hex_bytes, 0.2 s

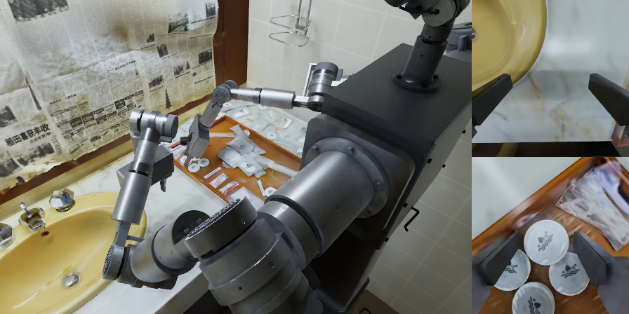R -186 836 923, -46 88 -6, -11 1 99, 51. L -254 751 657, -8 99 9, 70 -1 71, 77. Camera 864, 0 67 74, 100 0 0

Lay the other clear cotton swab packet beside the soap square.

8008008008008008004508008008008008008000BF
